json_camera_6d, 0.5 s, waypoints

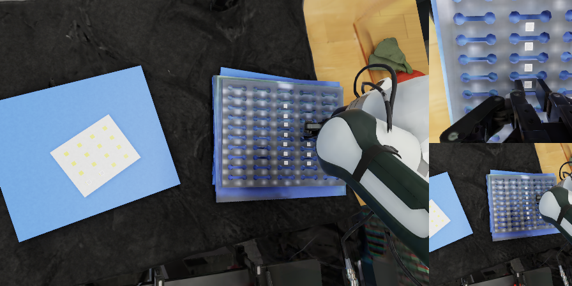R 228 -21 747, -25 8 96, -97 -3 -25, 16. Camera 720, 26 -8 -96
{"arm": {"position": [0.228, -0.021, 0.747], "rotation": [-0.004, 0.996, -0.084, -0.967, -0.025, -0.253], "gripper": 0.016}}

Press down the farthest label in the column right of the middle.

{"arm": {"position": [0.229, -0.021, 0.746], "rotation": [-0.002, 0.996, -0.091, -0.966, -0.025, -0.258], "gripper": 0.000}}
